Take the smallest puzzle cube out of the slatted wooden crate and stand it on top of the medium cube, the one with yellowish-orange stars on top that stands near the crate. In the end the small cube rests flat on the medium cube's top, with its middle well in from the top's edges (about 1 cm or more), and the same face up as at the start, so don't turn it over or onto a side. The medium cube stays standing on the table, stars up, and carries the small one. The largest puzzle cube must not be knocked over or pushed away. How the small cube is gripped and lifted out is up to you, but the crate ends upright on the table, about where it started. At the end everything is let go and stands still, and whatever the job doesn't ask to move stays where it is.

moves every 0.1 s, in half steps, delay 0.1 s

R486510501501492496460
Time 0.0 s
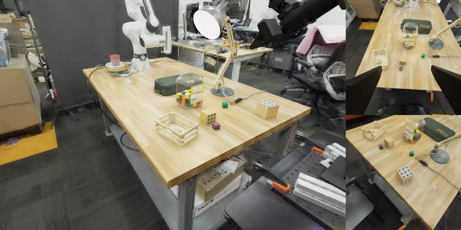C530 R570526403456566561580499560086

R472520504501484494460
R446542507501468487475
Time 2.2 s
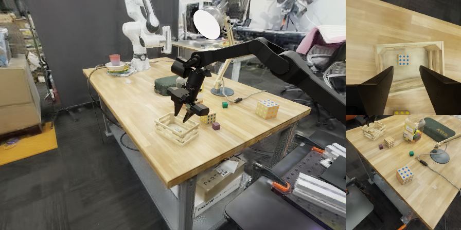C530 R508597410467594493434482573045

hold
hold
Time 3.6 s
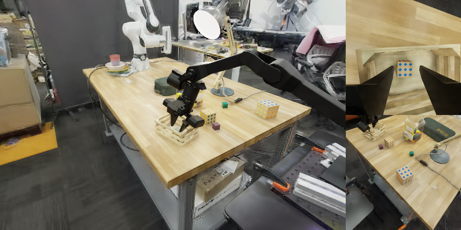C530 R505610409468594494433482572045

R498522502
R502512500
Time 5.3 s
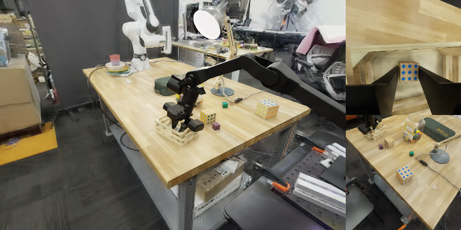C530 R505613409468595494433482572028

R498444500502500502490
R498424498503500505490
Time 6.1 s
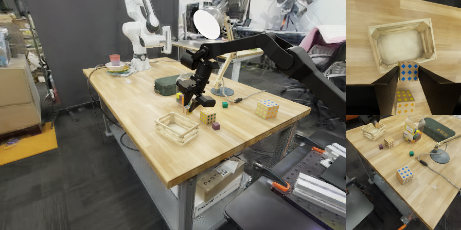C530 R519592421468595499447483583028

R587504569495532497490
R582508566498528498490
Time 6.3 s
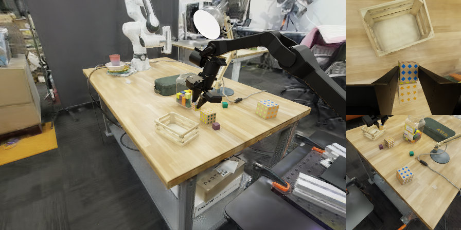C530 R528592429470595500457486589028

R569516555498522498490
R557514545498516498490
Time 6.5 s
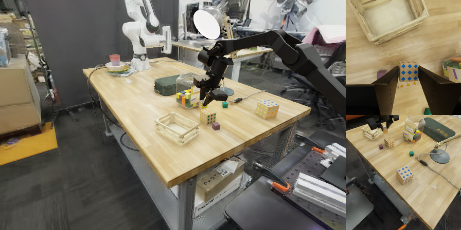C530 R536593435470595503466487593028

R539516528498510498490
R525512519
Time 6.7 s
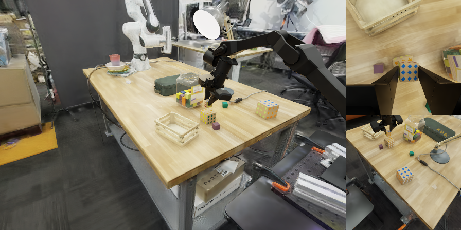C530 R541594439471596504471488595028

R510508508
R503502503
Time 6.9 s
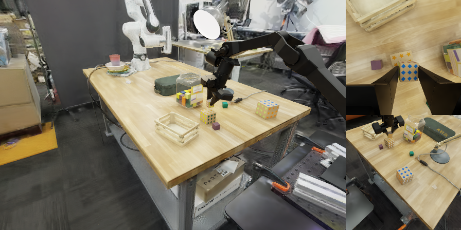C530 R543595441471596504472488595028

hold
hold
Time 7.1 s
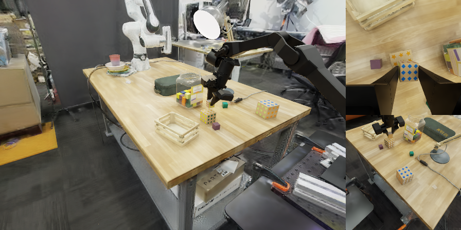C530 R544595441471596504472488595028

hold
hold
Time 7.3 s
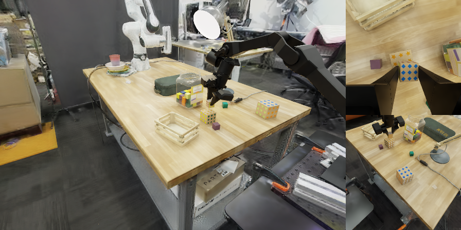C530 R544595441471596504472488595027

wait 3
R497504497
R492510493
R492520493
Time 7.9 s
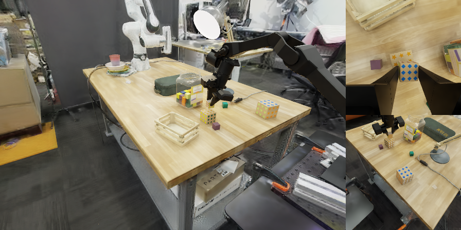C530 R543596441471596503472488595027

R493522495
R497520497
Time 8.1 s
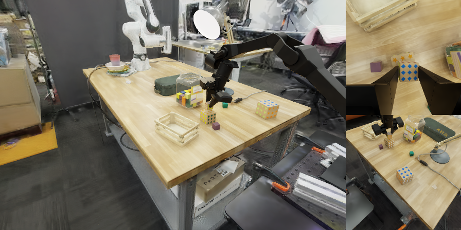C530 R542598440471596503471488595027

R498516498
R498512498
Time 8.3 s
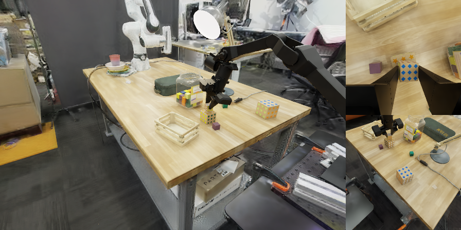C530 R542599440471596503471488595027

R500508498
R500506500
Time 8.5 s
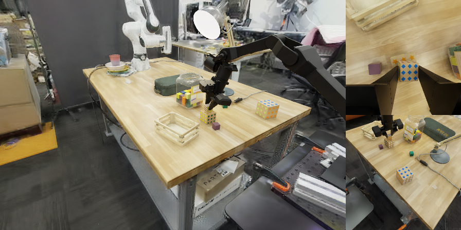C530 R542600440471596503471488595027

hold
hold
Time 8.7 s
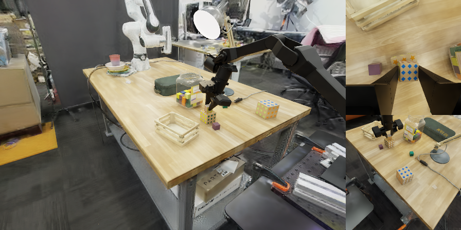C530 R542601440471596503471488595027

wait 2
R502500500500502500533
R500498498500500500533
R500500498500500500530
